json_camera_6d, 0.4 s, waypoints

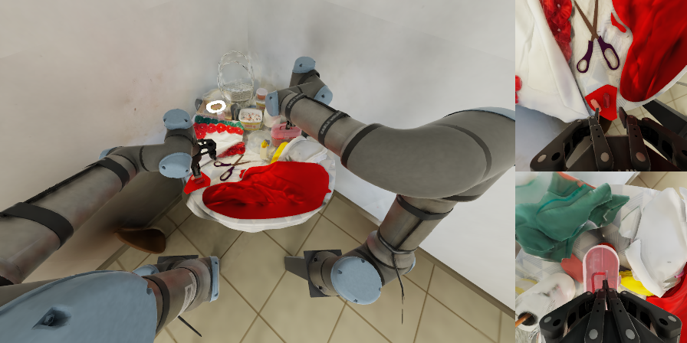R 159 -232 835, -2 47 89, 6 88 -46, 1. L -274 1 729, -14 49 86, 38 83 -42, 44. Camera 762, 3 -46 -89
{"right": {"position": [0.159, -0.232, 0.835], "rotation": [0.998, -0.047, 0.049, 0.064, 0.884, -0.463], "gripper": 0.001}, "left": {"position": [-0.274, 0.001, 0.729], "rotation": [0.917, -0.267, 0.297, 0.375, 0.829, -0.415], "gripper": 0.044}}

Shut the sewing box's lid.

{"right": {"position": [0.158, -0.227, 0.835], "rotation": [0.998, -0.045, 0.049, 0.063, 0.886, -0.459], "gripper": 0.000}, "left": {"position": [-0.274, 0.001, 0.729], "rotation": [0.918, -0.265, 0.296, 0.374, 0.830, -0.415], "gripper": 0.045}}
